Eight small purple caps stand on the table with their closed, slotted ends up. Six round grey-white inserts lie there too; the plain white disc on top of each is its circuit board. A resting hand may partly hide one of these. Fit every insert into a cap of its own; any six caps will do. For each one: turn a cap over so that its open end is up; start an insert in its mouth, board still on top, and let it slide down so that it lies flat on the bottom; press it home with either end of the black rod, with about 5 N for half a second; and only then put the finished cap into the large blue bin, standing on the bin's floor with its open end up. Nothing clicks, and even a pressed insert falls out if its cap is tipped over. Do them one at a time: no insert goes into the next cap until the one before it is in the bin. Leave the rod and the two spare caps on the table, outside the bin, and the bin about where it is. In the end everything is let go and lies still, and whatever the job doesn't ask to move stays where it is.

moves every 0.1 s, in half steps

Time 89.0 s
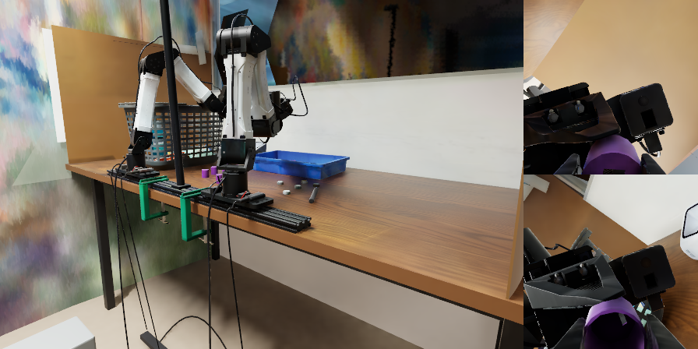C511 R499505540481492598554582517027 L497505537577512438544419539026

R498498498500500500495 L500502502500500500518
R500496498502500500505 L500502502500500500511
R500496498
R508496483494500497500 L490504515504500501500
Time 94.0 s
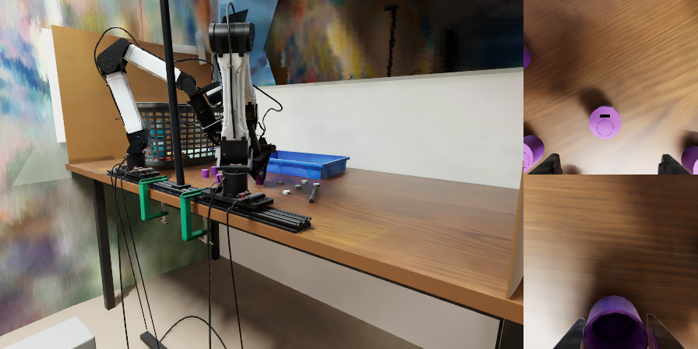C511 R499559507524592532582498442027 L461534535543589513528500404044

R502500498500500500528
R500500500500500500528
R499494506502500500515
R500490512
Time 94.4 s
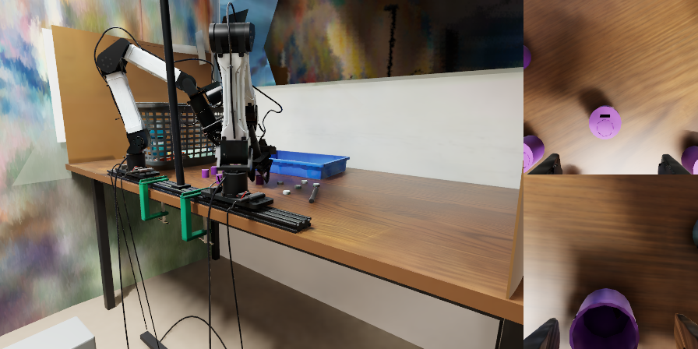C511 R499560506525592530581497442053 L461534535543589513528500404044

R501462524508500499500
R500434536514500500500
R502422548520500500500
R507398556524498499500 L513502490
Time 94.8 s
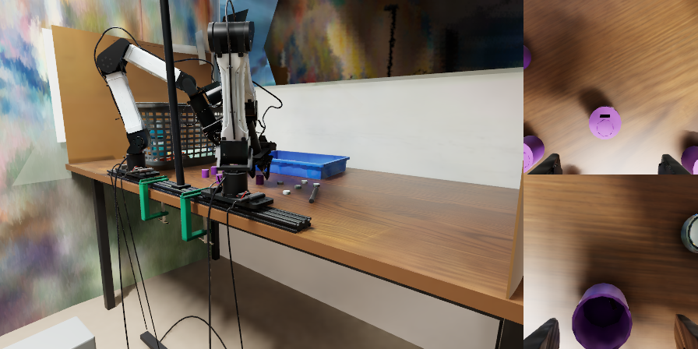C511 R500555506525592530581497442053 L461534535543589512527500404044

R513390539518498500500 L528502482
R510402535516498500500 L528504482
R526418517518496500500 L546508478500498502500
R539436491516494500500 L567500471500498500500
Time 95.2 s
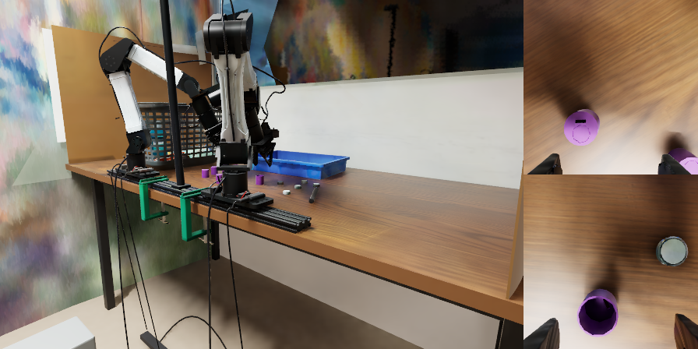C511 R502546506527591533580498441053 L463536531542590511524500403044

R549450470514490498500 L582498466500500498500
R545470456512484499500 L586496465502500498500
R522488469506482499500 L562494480
R520494469508478499505 L562494478502498498500
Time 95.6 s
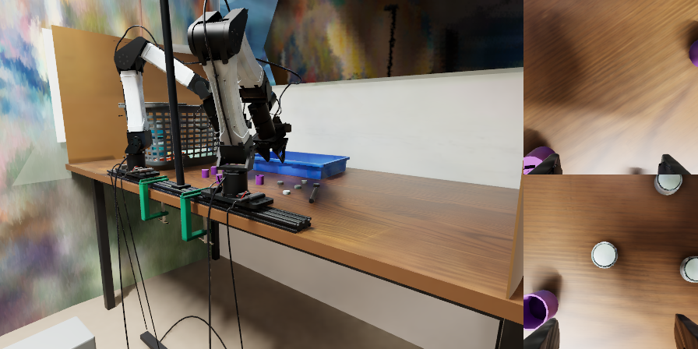C511 R512542498530588536580498440054 L474538524542590509520500402044

R528496464512476499505 L569496475501500496500
R521490477512480499500 L562496478
R522488481516476496500 L562500476500502498500
R529492474519474494500 L569500471500504498500
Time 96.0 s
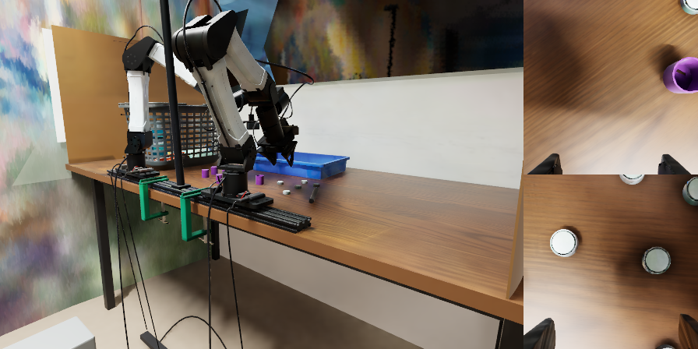C511 R519543489530587540581499441057 L482539520543590507516500401044

R522492479516476496500 L562498476
R520492481517470494505 L563502472500504500500
R527492476521468491505 L570502467500506498500
R520490483519472492500 L559502472
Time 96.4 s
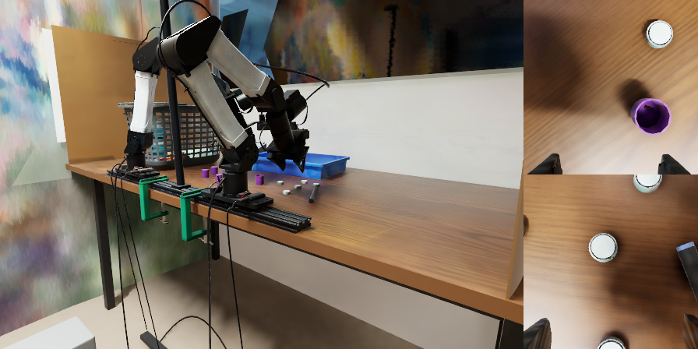C511 R525546480531584544582500443062 L491539515544590505512500401044

R521486489523466491500 L559508468500508502500
R531484486527466489500 L570506465500510500500
R537492477531466486500 L581508454500514500500
R532496482530460484500 L576514450500516502500
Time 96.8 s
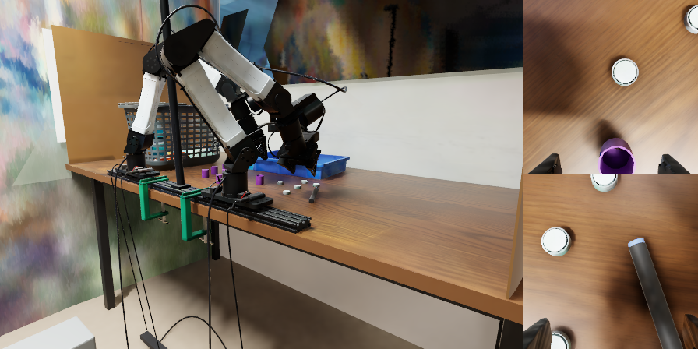C511 R533547473531579552585502447062 L501540509545589503506500400044

R523496491532458482500 L578516450500516504500
R522492499534458480500 L578516450500518504500
R517488506535462477500 L575518452500518502500
R517486508533464476500 L569520455498518502500
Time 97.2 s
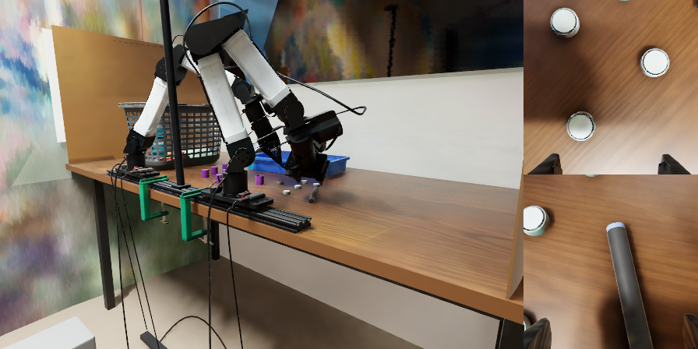C511 R536552468526572564590505457062 L513542502544590500498501400044

R514484512533468476500 L558522461498518502500
R514484514531472476500 L552526465499518504500
R514482514529476476500 L541528471500516504500
R514482514526480479500 L537528473500516502500
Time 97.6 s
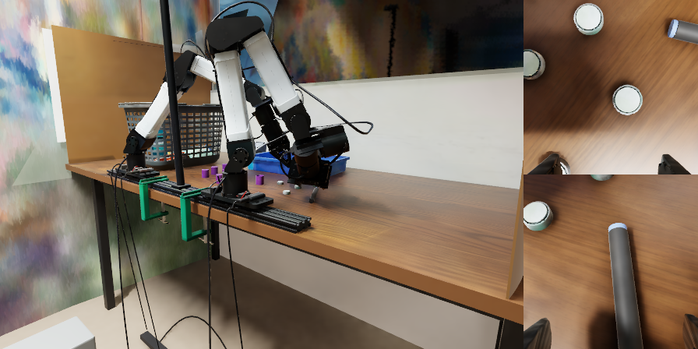C511 R537554468524565572594504465062 L520544498544590497491501400044

R512482513524482481500 L527528476499516504500
R512484513522486483500 L524526481499514504500
R516486512518488484500 L520526483499512504500
R514486512516490486500 L517528488499512504500
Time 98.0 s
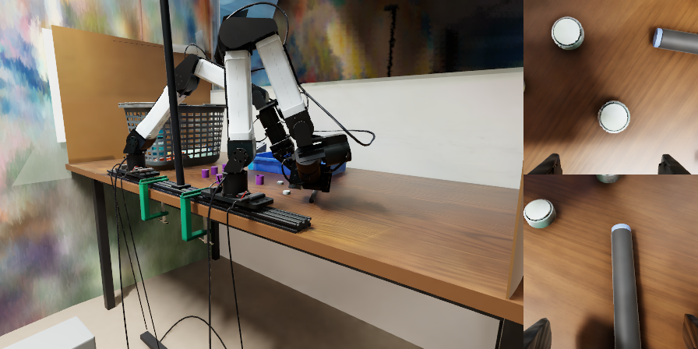C511 R537556468522560577595502470062 L523546495543590494484501401044

R511484511515492490500 L515530488499510504500
R511480509513494490500 L513530490499508504500
R513476508513496490500 L513530494
R513476508511496491500 L513530494
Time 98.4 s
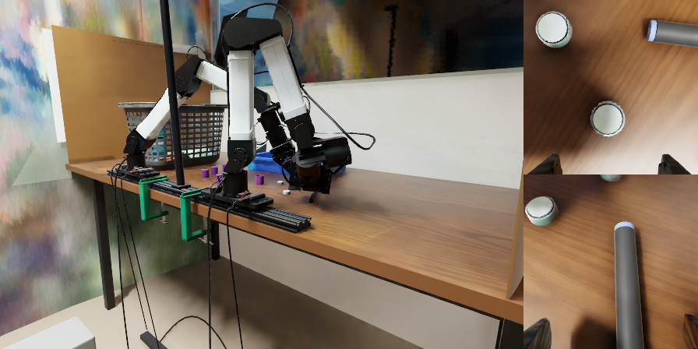C511 R537557469522559577596502471062 L523549495541591492480501402044

R513476508511496491500 L513524494
R513476508511496491500 L512520497
R513478508511496491500 L510520497
R513482504507498493500 L510520497
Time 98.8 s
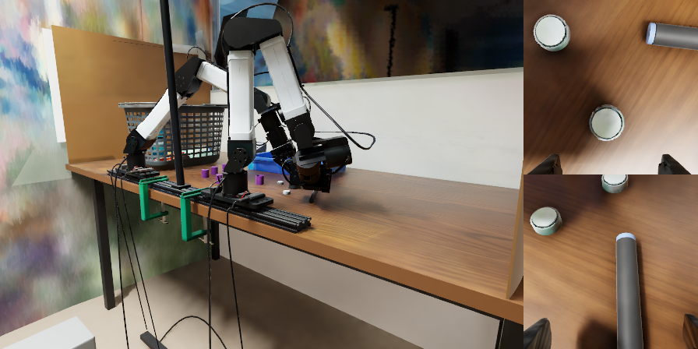C511 R537555469522556580596502473062 L524550494542590492480501402044

R512486502505498493500 L510520497
R510492501 L510520497
R506496501 L510516497
L508504499
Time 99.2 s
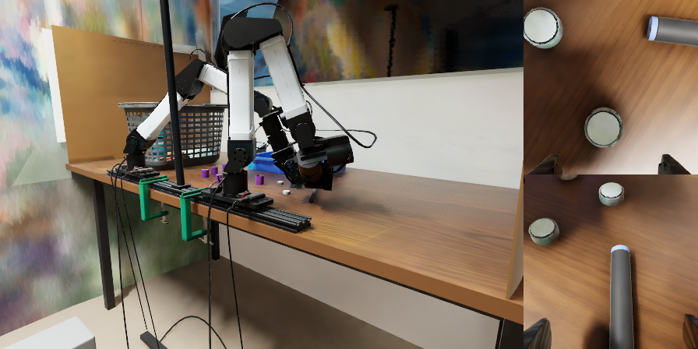C511 R538554470523554581596500473062 L524553494540591492479500402044

L506496499
L504494500
L502496502
hold
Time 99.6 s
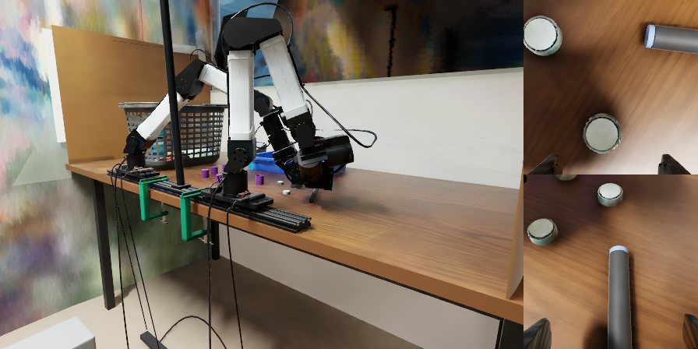C511 R539553470523554581596499473062 L525552494541591491479500402044

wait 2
L504506503
L509514505
L511518505
L508520503
L506516503
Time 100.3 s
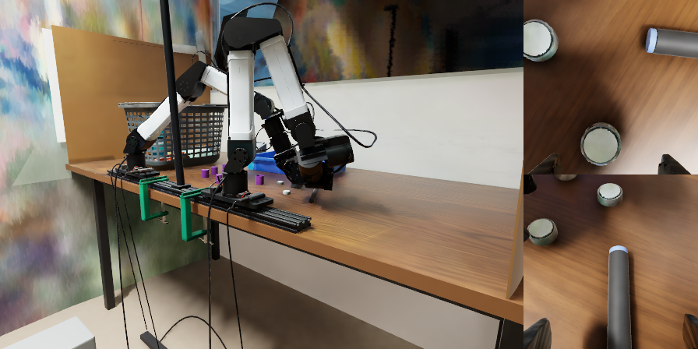C511 R539553470523554581596499473062 L526554493541591491479500402044

L508512503
L506508503
L504506503
L500506504
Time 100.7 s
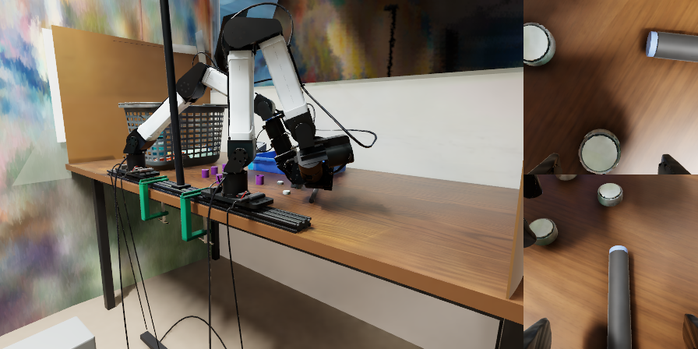C511 R539553470523554581596499473062 L527555493541591491479500402044

L502506504
L500506504
L500506504
L500512504
L500518504
L499522504
L495524505
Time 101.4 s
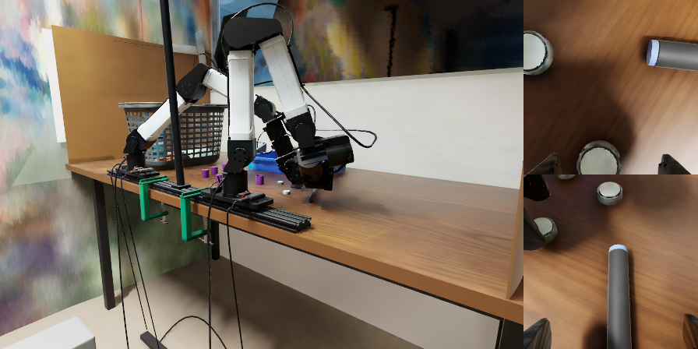C511 R539554470523554581596499473062 L528556493542590490478500402044

L491526507
L489530507
L485532508503500506500
L481532508503500508500
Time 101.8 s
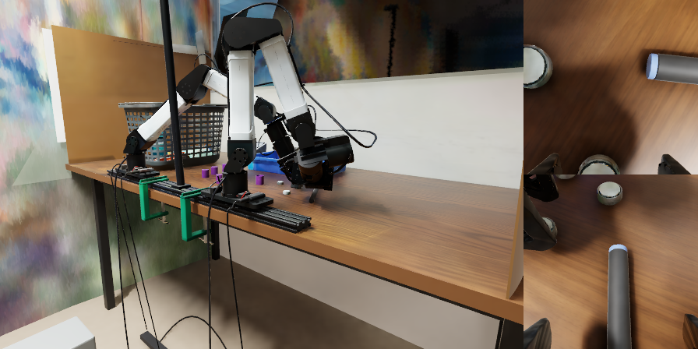C511 R539554470523554581596499473062 L530557493544589490478500402044

L479530509503500508500
L479528509501500508500
L477530509501498508500
L479528509501498508500
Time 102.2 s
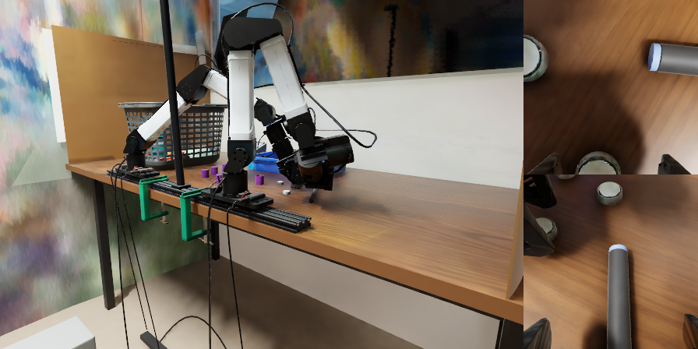C511 R539554470523554581596499473062 L528559493543590490478500402044

L485518508501498506495
L493508505500498504495
L495504505500498502490
L497502504500500502490
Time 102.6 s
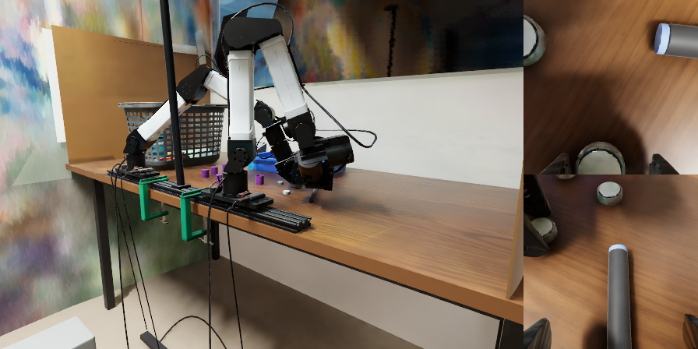C511 R539554470523554581596499473062 L527560493542590491478500402033

L496502502500500502490
L500498500500500500490
L510454497499500494490
L522410495499500488490
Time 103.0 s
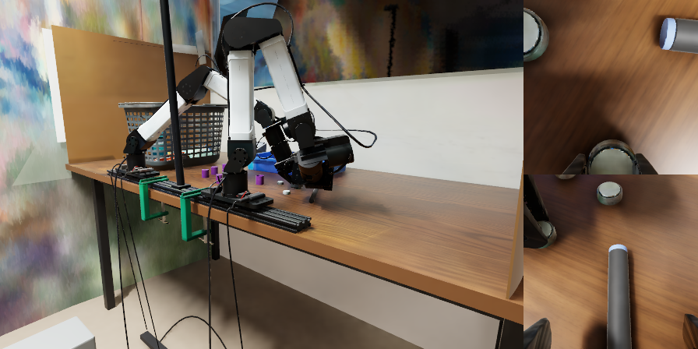C511 R539554470523554581596499473062 L526560494540591491478500402021

L500372500499500490491
L483340506499500490495
L496348502498500484495
L491368505498498484495
